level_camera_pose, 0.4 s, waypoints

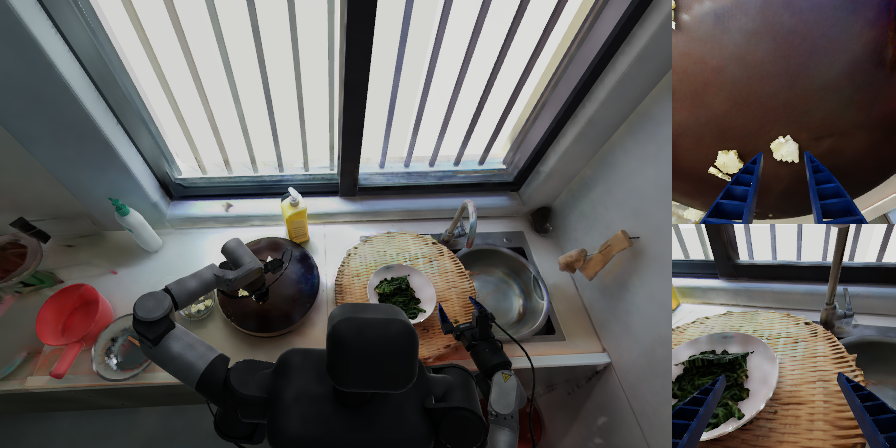R 394 1095 405, -23 28 93, 97 1 23, 102. L -258 1162 457, 0 100 1, 75 1 -67, 37. Camera 1244, 1 84 55, 100 -1 0
R598774351477528593597501523102 L435790364500600501575501433037

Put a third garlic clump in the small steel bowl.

R599774351 L436795364500600500575500434028
